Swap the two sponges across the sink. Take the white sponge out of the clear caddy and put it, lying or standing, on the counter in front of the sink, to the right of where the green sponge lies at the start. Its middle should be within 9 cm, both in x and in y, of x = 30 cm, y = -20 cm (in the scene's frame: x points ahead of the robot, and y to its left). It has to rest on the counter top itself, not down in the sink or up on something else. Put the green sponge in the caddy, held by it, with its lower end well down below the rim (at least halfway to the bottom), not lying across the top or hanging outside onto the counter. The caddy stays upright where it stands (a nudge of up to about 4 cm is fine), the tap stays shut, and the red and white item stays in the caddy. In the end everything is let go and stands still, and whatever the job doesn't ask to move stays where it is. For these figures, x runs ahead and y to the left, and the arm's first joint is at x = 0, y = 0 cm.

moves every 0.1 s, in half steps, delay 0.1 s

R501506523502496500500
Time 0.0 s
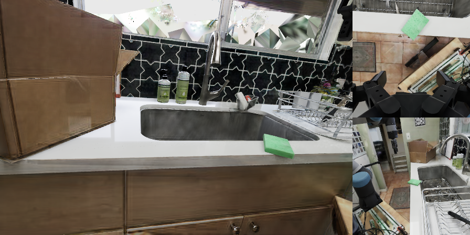C519 R592488342501600501597499526085

R505512546504494503500
R510524582507490504500
R512530599509488504500
R513538615509484504500
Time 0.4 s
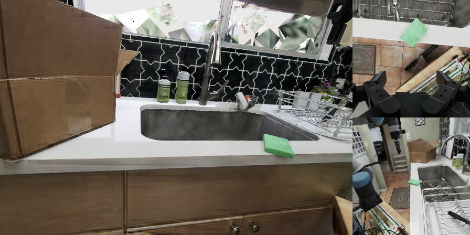C519 R593490354498600506595500531085

R514538619509484506500
R514540621509484506500
R514540621509484506500
R514542619509484504500
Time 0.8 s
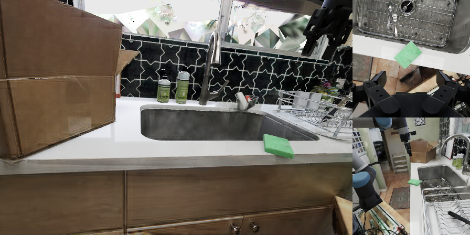C519 R595495374494599511592501539085

R516542620509484506500
R514540619509484506500
R514538621509482506500
R511536623509482504500
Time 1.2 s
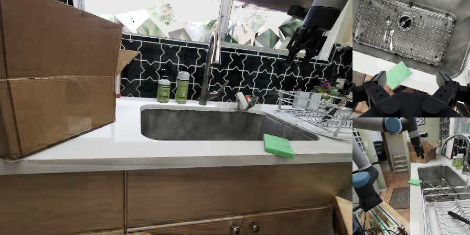C519 R597502399488598518587501550085

R513536623511484506500
R513536623511484506500
R514536621511484506500
R513536623509484506500
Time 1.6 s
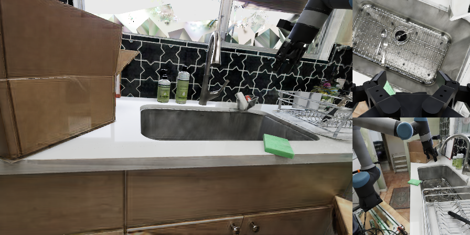C519 R599508418483596523582500558085

R513538623509484506500
R513536623509484506500
R514536621511484506500
R514536621511484506500
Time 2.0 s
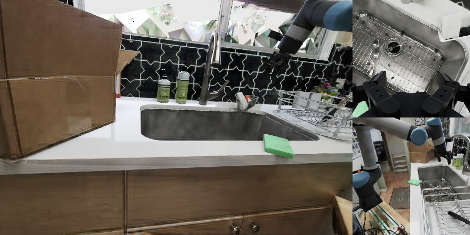C519 R601514441478594527575499566085

R513538623511484506500
R511538623509482506500
R513538623509484506500
R513536617509484506500
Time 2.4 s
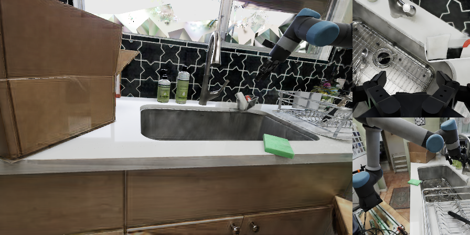C519 R604520466470590531567497574085

R512534611509486506500
R510530592507488504500
R510528580507490504500
R509522557505492503500
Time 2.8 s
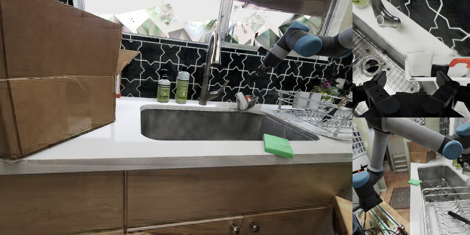C519 R606525484465588534561494579085

R507518544504494503500
R504512521
R502508509
R500506498
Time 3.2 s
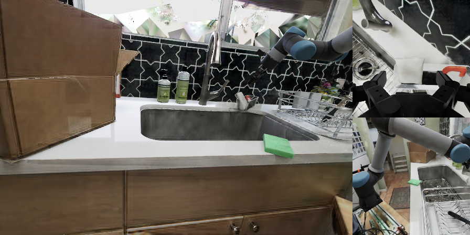C519 R606526489463586534559493580085

R500506498
R500508498
R500508498
R500506498
R500504498
hold
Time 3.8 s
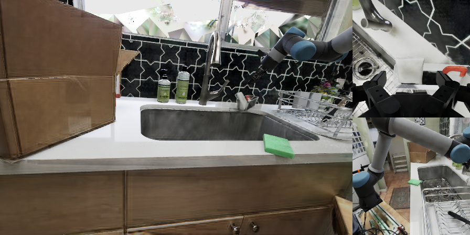C519 R606527489463587534559493580085

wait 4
R490522508
R478542516498498500500
R468556524
R467554524500496500500
R471550523
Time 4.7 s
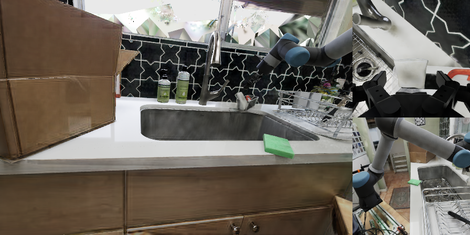C519 R603535492463587533558494581085

R473544521
R478536520
R480530518
R487520514
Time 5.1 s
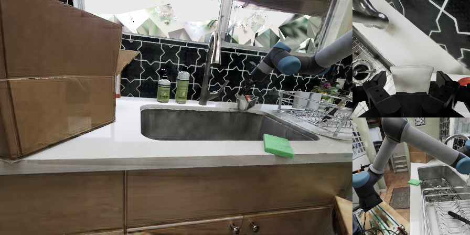C519 R599544495463587532558495582085

R488514510
R493502507500500500460
R495496505500500500460
R497492504502500498460
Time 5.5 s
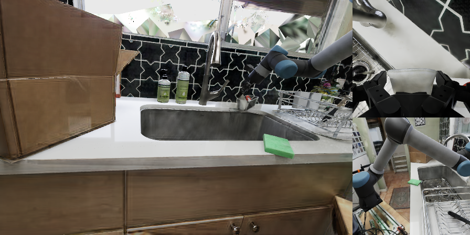C519 R597546496463587532558495582068

R497494504502500498460
R497494504502500498460
R498492502500500500460
R498494502502500500460
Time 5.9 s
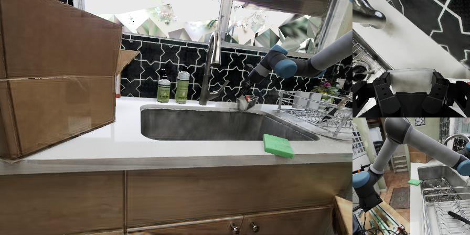C519 R597546496463587532558494582064

R500496502
R500494502
hold
hold
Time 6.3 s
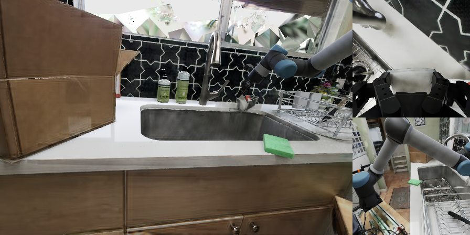C519 R597546496463587533558494582064

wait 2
R500480500
R500460498
R502424498
R502402498
R509394475495504497490
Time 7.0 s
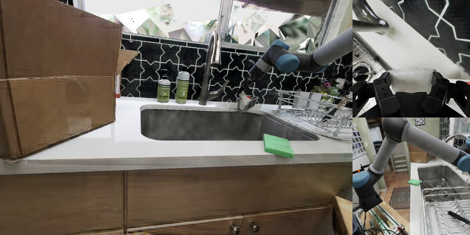C519 R597538496463587532558494582064

R516404452489510494490
R526452413482518490490
R530494392476522487490
R532528376473524484490
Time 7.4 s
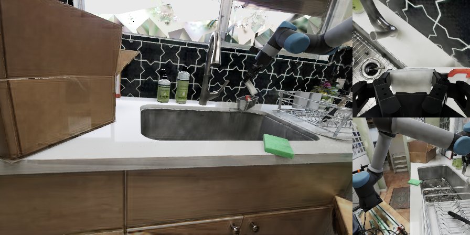C519 R600524485469591528563498577064

R532528376473524484490
R532530376473526484490
R532528374473526484490
R532528376473526484490
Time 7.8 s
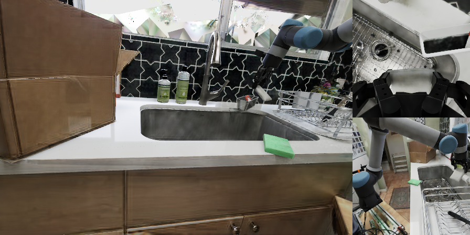C519 R606529463482597515575504566064

R532528374473524484490
R532530374473524484490
R530530373473524484490
R530530373473526484490
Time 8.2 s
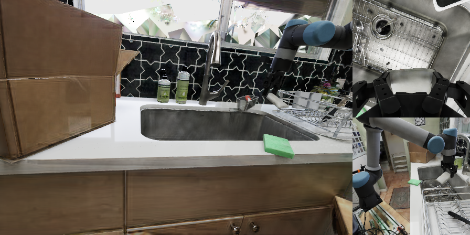C519 R612534440493600500584506553064

R532530374473526484490
R531528378473526484490
R531528380473524484490
R527526389474522487490
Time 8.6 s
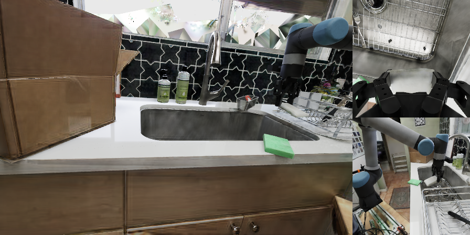C519 R618540418501599484592505538064

R526526393476520487490
R523532409482518490490
R521540419484516490490
R517548438487512493490
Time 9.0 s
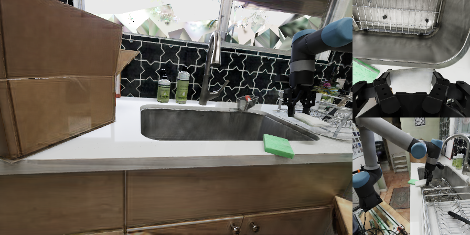C519 R622546398506595469597502525064

R514552450489508494490
R511554466495504497490
R508554473496504497490
R505546485
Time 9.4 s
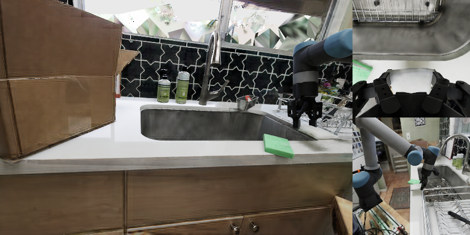C519 R624554391507593465598500521064

R504542489
R504532493
R504526493
R503516495
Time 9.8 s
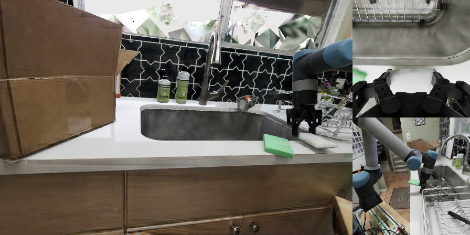C519 R624559390507593465598500520064

R503510496
R503506496
R503506496
R502506498
R502506498
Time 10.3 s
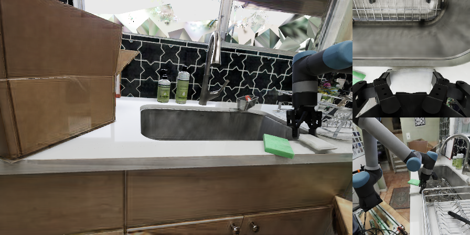C519 R624560389507593465598500520064

hold
hold
hold
hold
R500502500500500500521
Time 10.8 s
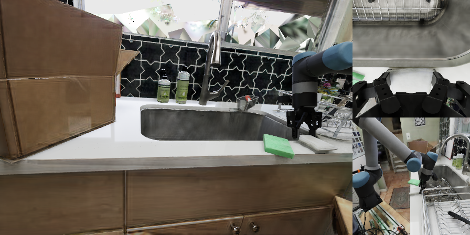C519 R624561389507593464598500520064

R500504498500500500521
R499488504500500500521
R498470510500500500515
R482442519500508500500
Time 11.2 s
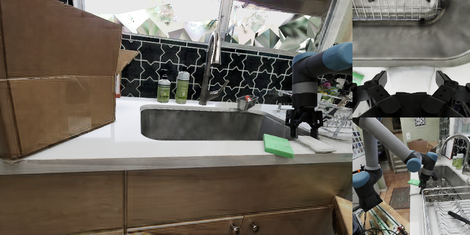C519 R624559390507593464598500520085

R469426522500514500500
R445438511498530500500
R431460498498538502500
R419482485498546502500
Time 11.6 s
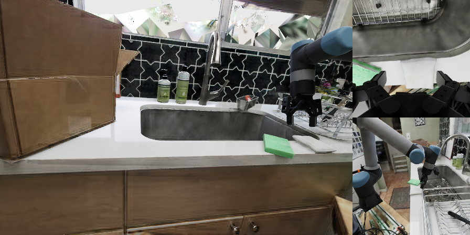C519 R617550391502592461600500505085

R420486483500546502500
R424486484498544500500
R428486483498542500500
R438488485498534500500
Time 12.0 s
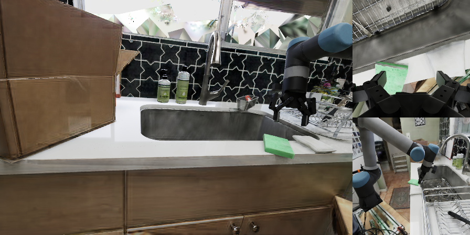C519 R605549388492592461598500480085

R446490487500530500500
R459492492500522500500
R469492494500518500500
R482494496500508500500
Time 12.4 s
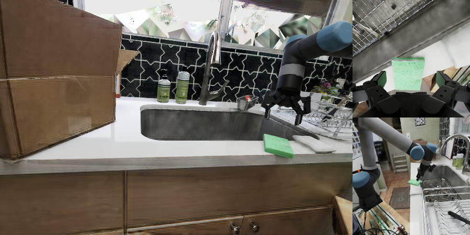C519 R596548386485591462593499463085

R491496496
R496496497
R498496500
R498496500
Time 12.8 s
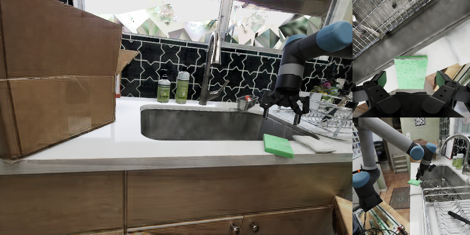C519 R595547386485591462592499461085

R498496500
R498496500
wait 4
R497516493
R495532487
R494546480
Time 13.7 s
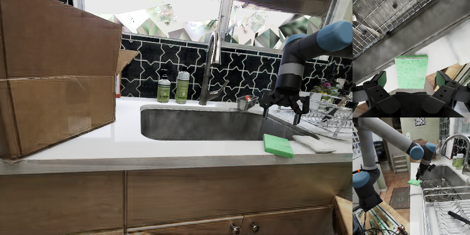C519 R594548386484591463592500461085

R492546480500502500500
R494544480
R493542482
R495536485
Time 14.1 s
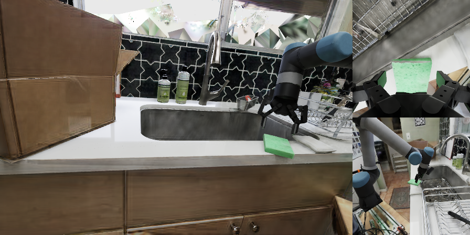C519 R593555383484592463592500460085

R497532487
R498524489
R498520489
R499512494498500500460
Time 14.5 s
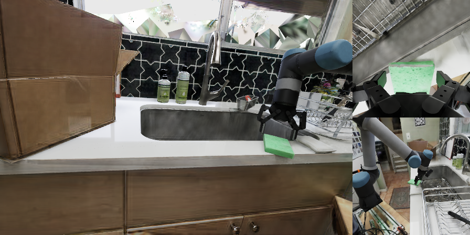C519 R592560381484592463592500460085

R499508494498500500460
R500506498498500500460
R500506498498500500460
R500506498498500500460
